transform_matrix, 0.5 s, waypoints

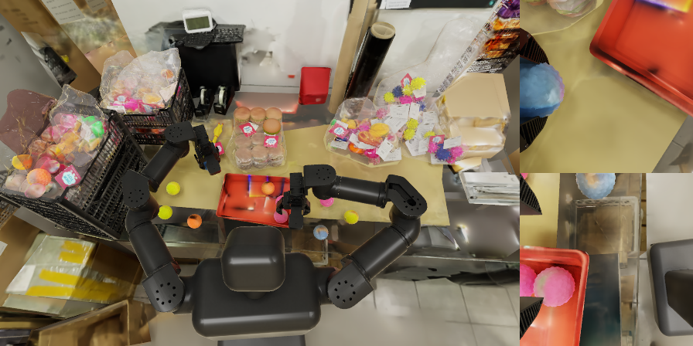R 312 -160 122, -1 -5 -100, 11 99 -5, 82. L 568 186 117, 11 5 -99, -35 94 1, 46. Camera -96 -15 1198, 49 -2 -87, -6 -100 -1
right matrix: -0.994 0.110 -0.009 0.312 0.111 0.993 -0.047 -0.160 0.004 -0.048 -0.999 0.122; gripper: 0.082
left matrix: -0.931 -0.348 0.110 0.568 -0.345 0.938 0.047 0.186 -0.120 0.006 -0.993 0.117; gripper: 0.046

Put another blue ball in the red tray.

right matrix: -1.000 0.013 0.001 0.259 0.013 0.998 0.066 -0.272 0.000 0.066 -0.998 0.101
left matrix: -0.932 -0.344 0.115 0.508 -0.342 0.939 0.044 0.087 -0.123 0.001 -0.992 0.111; gripper: 0.002
